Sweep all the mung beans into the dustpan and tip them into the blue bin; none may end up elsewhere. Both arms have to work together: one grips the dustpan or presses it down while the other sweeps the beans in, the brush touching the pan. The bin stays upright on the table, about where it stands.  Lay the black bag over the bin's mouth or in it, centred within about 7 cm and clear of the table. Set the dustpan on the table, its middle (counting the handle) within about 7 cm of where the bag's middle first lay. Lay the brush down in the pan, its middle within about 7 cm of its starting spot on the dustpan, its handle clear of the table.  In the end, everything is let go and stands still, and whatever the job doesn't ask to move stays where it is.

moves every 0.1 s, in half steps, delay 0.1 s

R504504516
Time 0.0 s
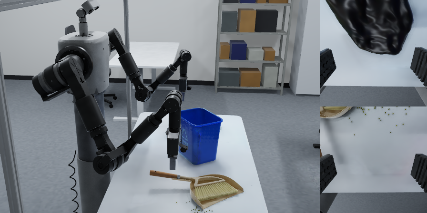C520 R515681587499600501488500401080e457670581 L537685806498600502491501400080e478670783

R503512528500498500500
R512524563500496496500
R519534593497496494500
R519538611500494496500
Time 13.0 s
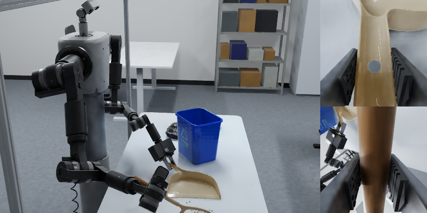C520 R492694561487559580452566443024e434670553 L518734668547577456432500426029e439688774

hold
hold
hold
R505516510504498502490
R510534517506496501490
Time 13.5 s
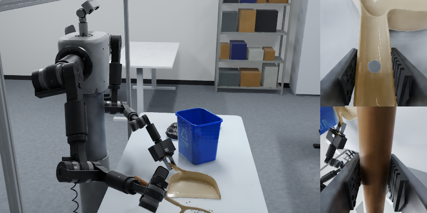C520 R492694561487559580452567443024e434671553 L518734668547577456432500426029e439688774

R507534531508496501490
R504528542510498499490
R503520554512500499490
R502514560514500499490
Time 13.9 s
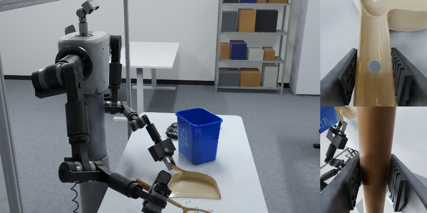C520 R494700567486554583454570446024e435673557 L518734668547577456432500426029e439688774

R503500572518500498490
R502490580520500500490
R503490584520500500490
R504492582518500500490
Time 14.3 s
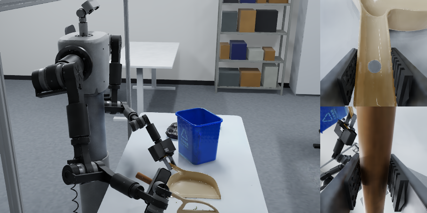C520 R494700583486543589454577455024e435678567 L518734668547577456432500426029e439688774

R504492582520500500490
R504494582520500500490
R503496584520500500490
R503494584520500500490
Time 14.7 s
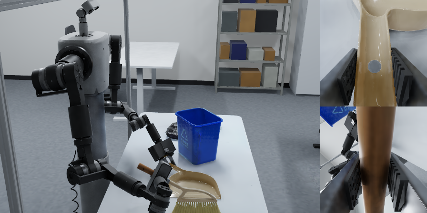C520 R495698599486530594455583467024e436683580 L518734668547577456432500426029e439688774

R502490600526500499490
R502486614530500499490
R502462614540498498490
R501438610550498495490
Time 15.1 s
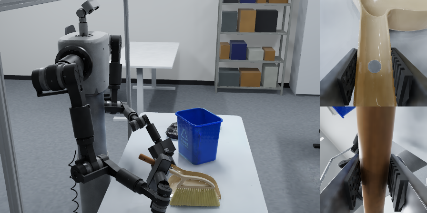C520 R495695620486511598455588484024e435687596 L518734668547577456432500426029e439688774

R500466597498500496490e485508574
R499502585442500500490e470510541
R495534571426498501490
R499552566428498501490
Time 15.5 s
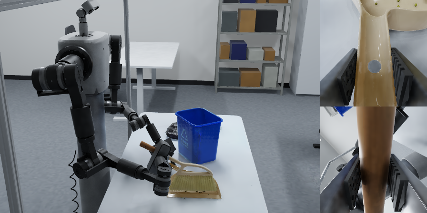C520 R496690636486518597455587478024e433689610 L518734668547577457433500426029e439688774

R499546552452500503490
R500534540478500500490
R501518534492500501490
R503502532
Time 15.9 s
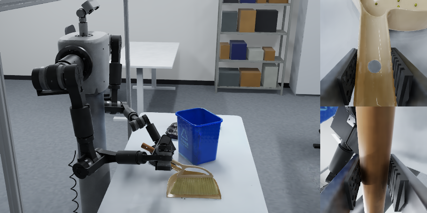C520 R496700649486552584455573448024e430689613 L518734668547577457433500426029e439688774

R505474512504502502490
R503452494508502501490
R501454452508502499490
R499458416508502499490
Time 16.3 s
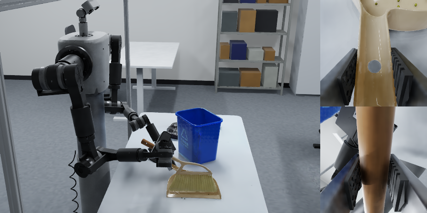C520 R496694650485549586453573451024e431689614 L518734668547577457433500426029e439688774

R498480384
R499496367
R497502368496500500490
R495502370494500501490
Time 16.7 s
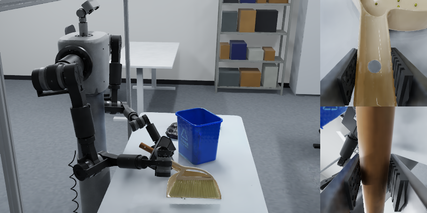C520 R495690626486546587454575453024e435687601 L518734668547577457433500426029e439688774

R495502372492502501490
R495502368492502501490
R495502370492500501490
R495502370492500503490
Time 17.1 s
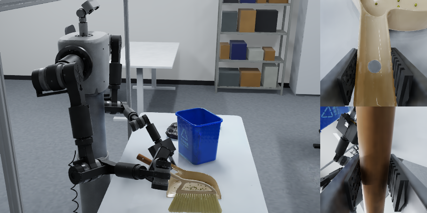C520 R494691600485550585453573449024e436683581 L518734668547577457433500426029e439688774

R493502370494502503490
R493500372494502501490
R496500404494500499490
R497500430e490466437
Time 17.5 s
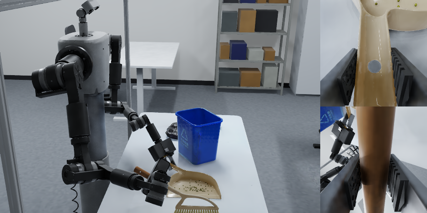C520 R493692577485553584453571447024e436677564 L518734668547577457433500426029e439688774

R498500464e490480463
R497502488
hold
hold
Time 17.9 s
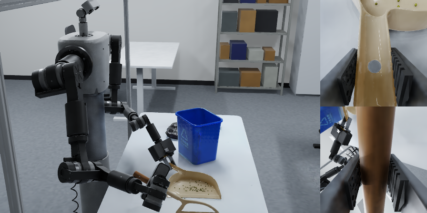C520 R492692567486554583453570446024e434672555 L518734668547577457433500426029e439688774

hold
L501500506
L501500512
L501500526
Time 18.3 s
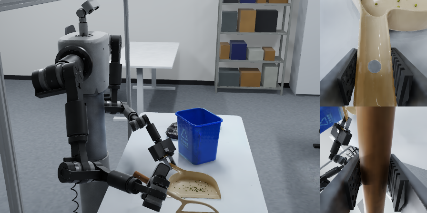C520 R492692567486554583453570446024e434672555 L518734669547576456432500426029e439688775

L502502536
L501504530
L500502522
L501500512
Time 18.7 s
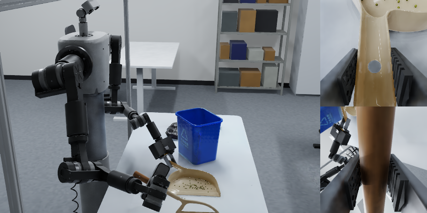C520 R492692567486554583453570446024e434672555 L519734674548576456432500426029e438690779

L500502504
hold
hold
R501500534506500499490
R503502568512500499490
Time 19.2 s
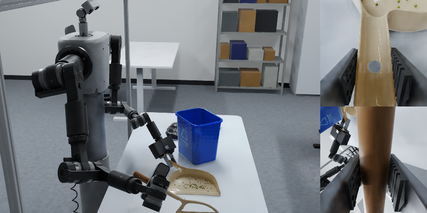C520 R492692567486554583453570446024e434672555 L519734675547576456432500426029e438690780

R505504604520500498490
R505502626524500498490
R503502608520498500490
R502504578516498500490
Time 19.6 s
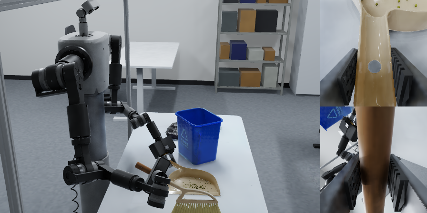C520 R493692589486543589454577456024e435680570 L519734675547576456432500426029e438690780

R502520556512500501490
R501538548510500501490e480516524
R501530550512500501490e483514526
R500518556514500501490
